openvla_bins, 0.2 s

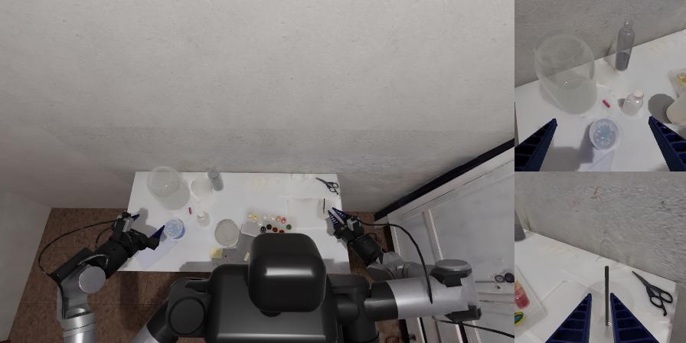R 316 166 1092, -52 -66 55, 85 -49 21, 22. L -384 180 922, 31 -46 83, 92 36 -15, 103. Camera 1208, 0 -40 -92

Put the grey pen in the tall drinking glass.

127 146 119 122 124 112 58 128 128 128 128 128 128 255
